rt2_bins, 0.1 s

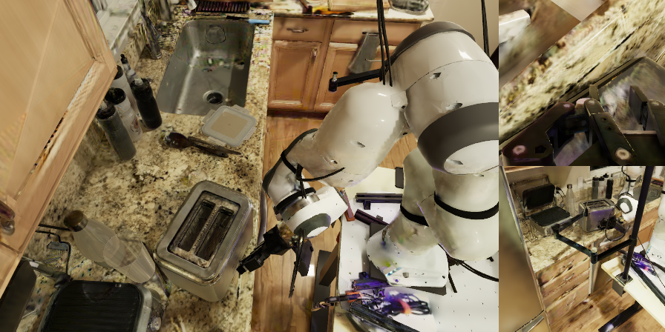R 406 140 47, 60 46 -65, 13 75 65, 36. Camera 328 399 934, 13 -56 -82, -97 -23 0

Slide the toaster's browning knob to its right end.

0 128 128 128 128 128 128 150
